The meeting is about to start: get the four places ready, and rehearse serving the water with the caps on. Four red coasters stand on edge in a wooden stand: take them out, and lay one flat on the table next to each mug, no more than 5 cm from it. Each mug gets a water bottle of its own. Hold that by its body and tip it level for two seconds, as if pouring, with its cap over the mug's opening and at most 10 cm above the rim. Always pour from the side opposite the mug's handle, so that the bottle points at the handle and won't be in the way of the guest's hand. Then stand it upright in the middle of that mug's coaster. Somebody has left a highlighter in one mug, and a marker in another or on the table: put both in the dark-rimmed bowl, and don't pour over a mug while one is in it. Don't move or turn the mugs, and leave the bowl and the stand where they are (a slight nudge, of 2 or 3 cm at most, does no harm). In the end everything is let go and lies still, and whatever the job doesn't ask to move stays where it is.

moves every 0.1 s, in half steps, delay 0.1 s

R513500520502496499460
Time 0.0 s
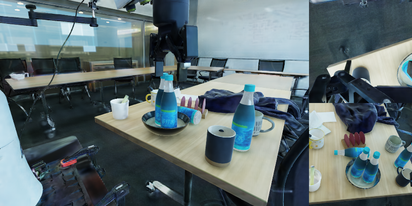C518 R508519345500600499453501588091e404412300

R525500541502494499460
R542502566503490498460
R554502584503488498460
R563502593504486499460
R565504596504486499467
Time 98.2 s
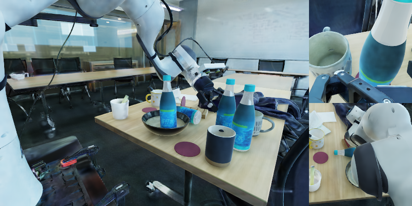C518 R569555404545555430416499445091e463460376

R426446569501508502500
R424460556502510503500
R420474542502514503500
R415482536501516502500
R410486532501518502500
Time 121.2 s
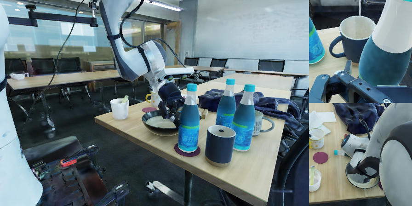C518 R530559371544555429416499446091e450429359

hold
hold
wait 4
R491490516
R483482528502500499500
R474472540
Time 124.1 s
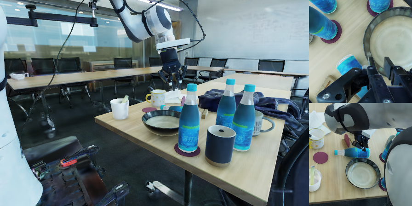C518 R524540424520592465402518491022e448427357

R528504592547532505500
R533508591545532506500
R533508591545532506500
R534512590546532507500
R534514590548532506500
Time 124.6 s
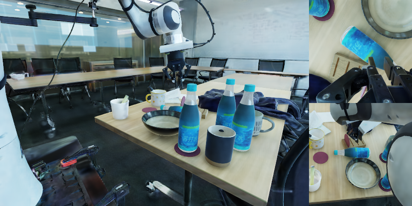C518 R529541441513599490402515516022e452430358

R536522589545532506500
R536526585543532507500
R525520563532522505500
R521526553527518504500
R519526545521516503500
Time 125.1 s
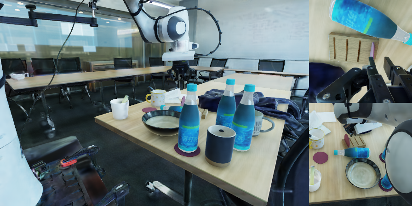C518 R535545454510599513407505536022e457435360

R517526544519514504500
R516524538517512503500
R515524529514508503500
R512520521508504502500
R510518515506502501500
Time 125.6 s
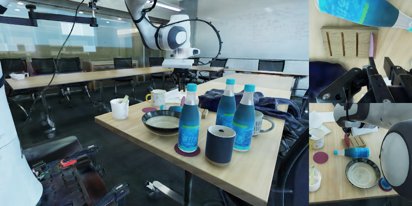C518 R537551460511597521410500544022e460439362

R510516515
R507514514
R507514514
R508512512
R507506510
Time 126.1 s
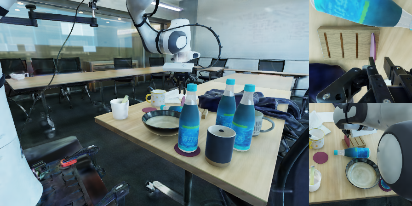C518 R537554461511597521410500544022e461441364

R507500510
R506496508
R506496508
R503496505
hold
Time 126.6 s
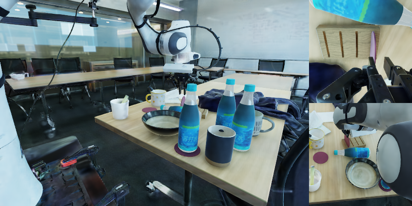C518 R538554462511597522410500544022e462442364

hold
hold
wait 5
R502516503
R504530507
R506538508
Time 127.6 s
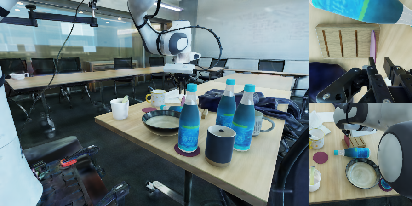C518 R538555462510597523410499544022e463442364

R506532508
R506528508
R504522509
R504518509
R504518509
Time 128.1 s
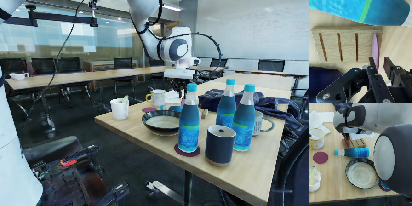C518 R539561463510597523410499544022e464446366

R504518509
R504520509
R503516508
R502512506
R501506504
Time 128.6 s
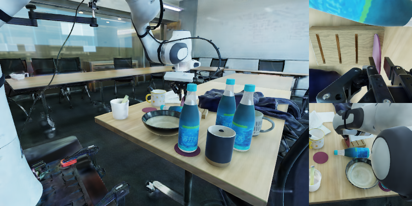C518 R539565464510597523410499544022e465448367

hold
hold
hold
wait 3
R500500500500500500478
R500500500500500500478
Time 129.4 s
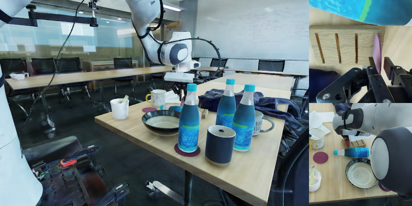C518 R540565465510597523410499544019e465449367

R500500500500500500482
R500500500500500500493
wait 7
R501484502
R501468502
R501448502
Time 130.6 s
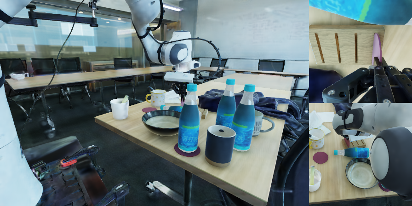C518 R540564465510597524410499544004e465448367

R499430498
R494396492
R494368487
R473352485497500507496
R453346484497500514496
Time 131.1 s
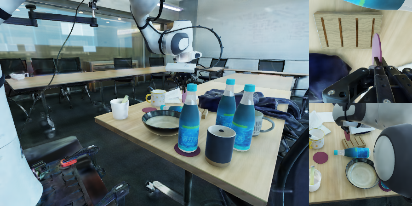C518 R541548468511596525410499543004e463444365

R425386486497498521496
R404428490498496526496
R393462492499496527496
R416488487498496523496
R416504482498496523496
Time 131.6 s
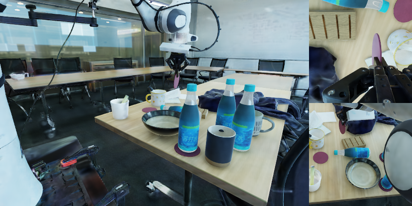C518 R527532471498596527410486542004e459436361

R412510480497496524496
R402510480498494526496
R418504478497496521496
R416506479497496521496
R412510477497496521496
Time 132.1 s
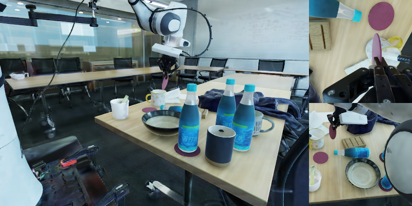C518 R514536474486595528411475539004e458436361

R402516480497494524496
R418512476496494519496
R419516477496496519496
R418520478497496521496
R409526480497494524496
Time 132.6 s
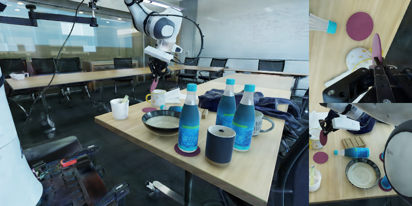C518 R498540475473592528415463537004e457436361

R425522478496496519496
R424528481496496519496
R422532485497496521496
R413538486498494523496
R431532484498496518496
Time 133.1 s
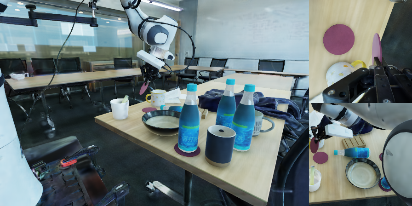C518 R483546476461588527419453534004e458437362

R431536484499496520496
R432540485499496520496
R423548487498496523496
R439540485498496518496
R448542487498498516496
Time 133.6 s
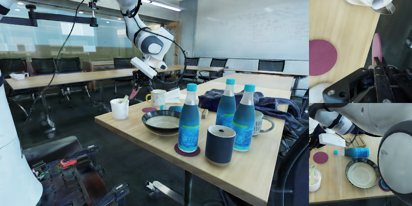C518 R470555477449582526424443532004e459440364

R458540485499498513496
R464538486501498512496
R469536487500500510496
R475528488500500507496
R485522488
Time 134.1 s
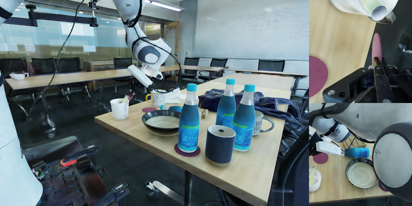C518 R464562477444579525428438531004e461444367

R490518490
R495516489
R498516489
R498516489
R498516489
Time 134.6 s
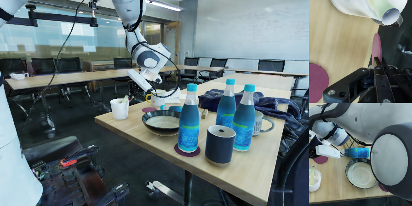C518 R463566476443578525428438531004e462446368

R497512492
R497506492
R497500492
R498496494
R498494494
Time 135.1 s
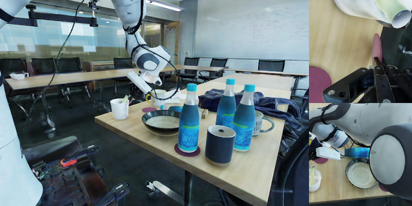C518 R463569476443578525428437531004e463447368

R498494494
R498496494
R499498491
R499500491
R497502492
R497500492
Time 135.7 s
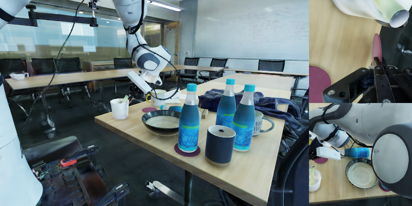C518 R463568476442577526429437531004e463447368

R498498494
R499498496
R502496496
R502496496
R502496496
R502498496
R502500496
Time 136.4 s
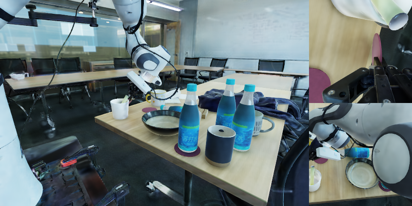C518 R463568475442578526429437531004e463447367

hold
hold
hold
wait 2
R500500500498500501518
R500500500498500501518
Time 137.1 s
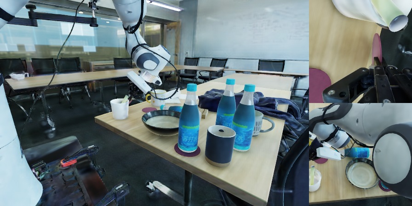C518 R463568475443578526429437531006e463447367

R500500500498500501516
R500500500498500501506
hold
hold
hold
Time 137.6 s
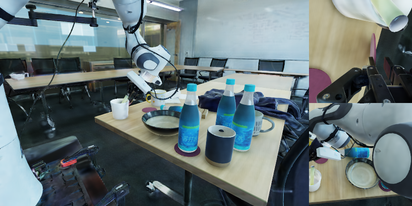C518 R463568475443578525429437531022e463447367

hold
hold
hold
hold
R516514499
R533530492499500498500
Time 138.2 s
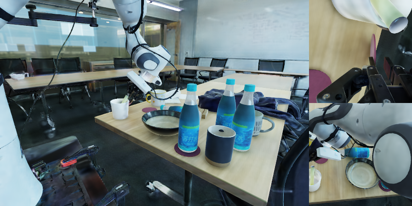C518 R463568474442578525429437532022e464447367

R552548484
R563562479
R555560485
R554514487504498502500
R551466490507498503500
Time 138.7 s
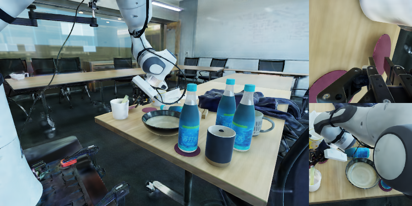C518 R473576469444579523429439535022e466448366

R538414477514496495500
R524382460521494488500
R496368433528494481500
R468364410532496476500
R450380391536498468514
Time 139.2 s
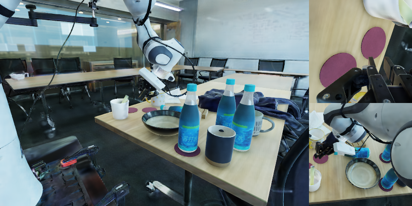C518 R479557465447579531425440526022e463438357

R441396378536498461514
R443434387531500460511
R451464403523500463500
R462488422518500469500
R477500445511500478500
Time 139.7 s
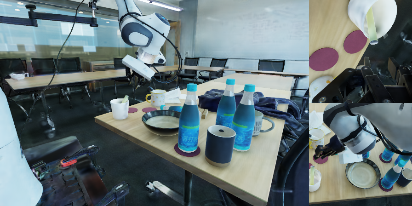C518 R470542452461580546415450515037e447419342

R489512466507502486500
R499518484505502489500
R501522494504502492500
R501522502503502493500
R501524504504502495500
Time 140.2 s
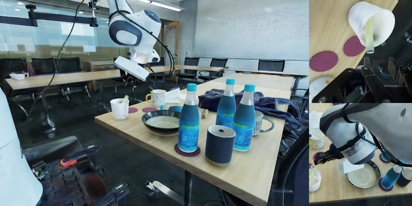C518 R467543449465581547413453514037e443416339

R498528508504500495500
R500524507504500495500
R502520506504502495500
R503514508504502495500
R504512507504502495500
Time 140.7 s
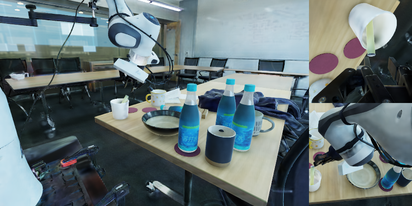C518 R467545449465581547413454515037e444417340

R504510507504502495500
R504510507505502497500
R502510506
R501508502
R502506499
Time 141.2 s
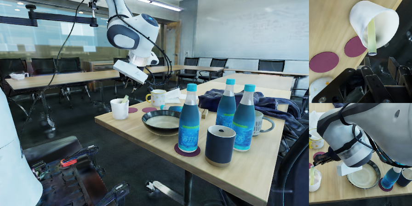C518 R467546450466581549412455514037e444417341

hold
hold
hold
hold
hold
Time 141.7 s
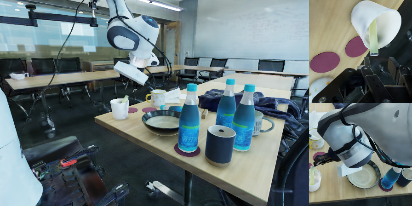C518 R467547450467580549412455514037e445418341

hold
R494512509499498498500
R488528518
R484540526
R482544531501498497500
R486540533
R492528532
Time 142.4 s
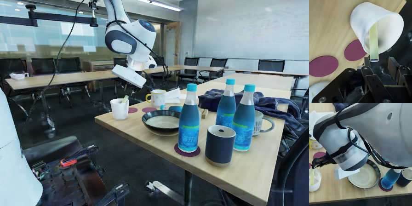C518 R464552451467581548411456514037e447420344

R496522529
R497518528
R497516528
R497518528
R496518529
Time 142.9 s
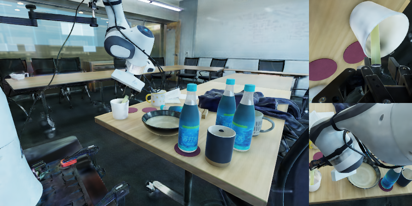C518 R463555454467581548411456513037e450422347

R495518528
R497514524
R499510520
R501506519
R502504518
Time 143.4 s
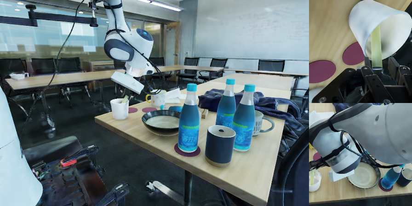C518 R462557455467581548411456513037e451424348

R502502513
R501504509
R502504503
R504502499
R503500498
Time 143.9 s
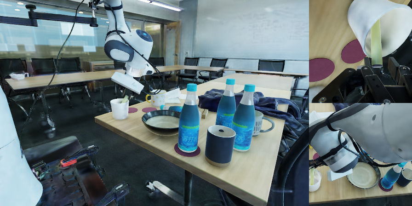C518 R462558457467581549411456513037e452424350

hold
hold
hold
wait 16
R498502497500500500464
R498502497500500500464
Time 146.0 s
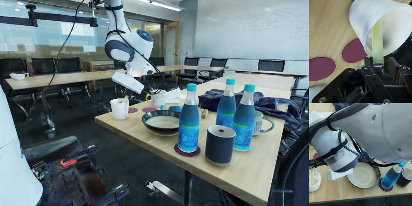C518 R463557457467581549411456513033e452424350

R499502496500500500468
R498500497500500500478
R499500498500500500482
R499500498500500500482
R499500498500500500482
R499500498
R499500498
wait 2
R505478504
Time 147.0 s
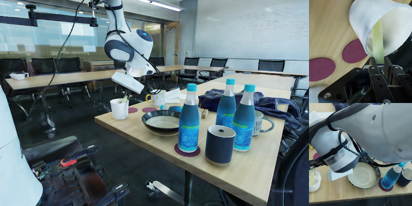C518 R463557457467581549411456513018e451423349

R508454509
R516412516
R523380523
R535358520495496496490
R545352513493492493490
R560392489484482491490
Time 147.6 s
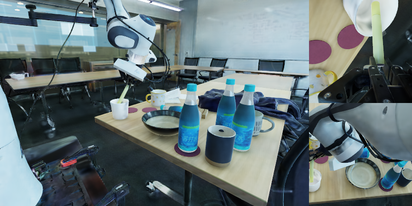C518 R466538459466581548410457510018e445419343

R572434468478472489490
R560474471480478492490
R564506466477476491490
R566526462474474491490
R559528472477478491490
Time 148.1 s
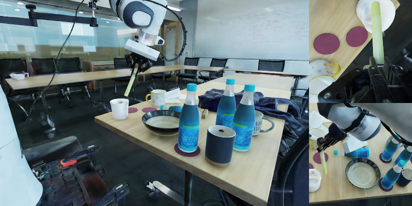C518 R475530450465588532407464498018e442416339

R566536472477476491490
R571542469477474491490
R567540474477476491490
R572546471477474491490
R572552468477470491490
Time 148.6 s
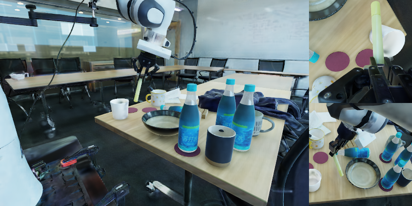C518 R484535441467593513406468488018e447418341

R570552472479472490490
R572558471477470491490
R572562468476470490490
R567560474477472491490
R567566474477470491490
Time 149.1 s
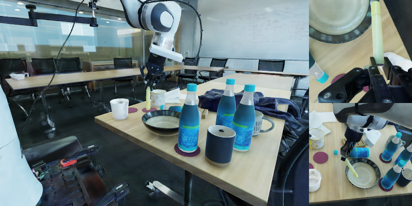C518 R493544430471595494408470476018e453423345

R567570474476468490490
R565570478478470489490
R558572485479474490490
R550568492483478492490
R547564497486480493490
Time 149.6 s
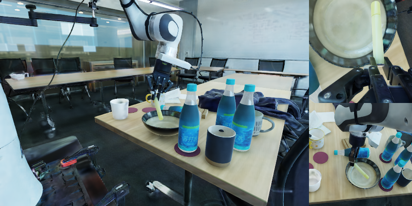C518 R500554422477594477411470465018e458428350

R543556502488484493490
R538544506491486494490
R532538512494490494490
R527534515497494495490
R524534518497496495490
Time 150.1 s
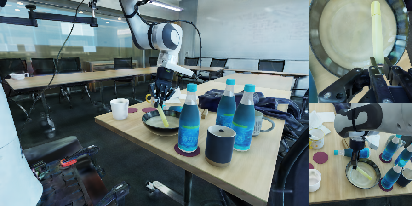C518 R503560420479593471413469461018e461432353

R524536518498496494490
R524536518498496494490
R523538520499498496490
R525536522501498494490
R526532524501498494490
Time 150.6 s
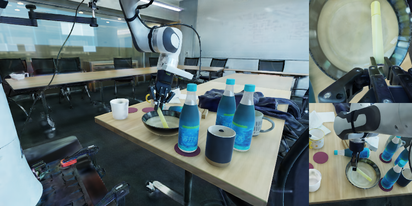C518 R503563419479593469414467461018e462433354

R526526524502498492490
R526522524502498492490
R526520524502498492490
R526520524502498492490
R521520520501498494490
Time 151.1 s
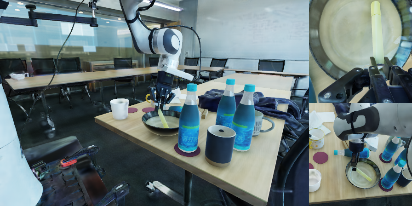C518 R504565420480593470414468460018e462434355

R513516513
R507510507
R504502502
hold
R499494498
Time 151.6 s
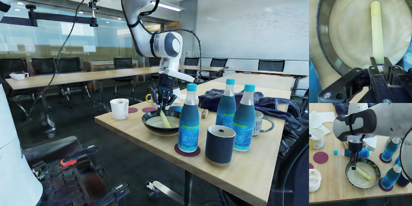C518 R506567422482594470414470459018e464437357

R498494497
R497496495
R497496495
R497496495
R497496495
R497496495
R497496495
R497496495
R497496495
R497498495
R495498496
R495498496
R496500498
R498500497
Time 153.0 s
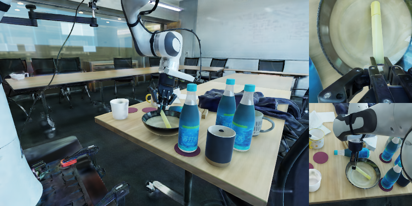C518 R506567422482594470414470460018e464436357

hold
hold
hold
hold
R501500502500500500516
R501500502500500500516
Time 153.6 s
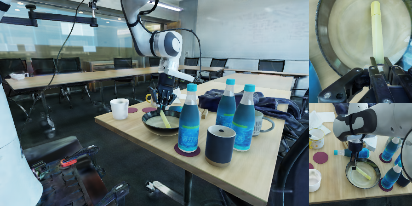C518 R506567422482594470414470460018e464436356

R501500502500500500516
R501500502500500500507
hold
hold
hold
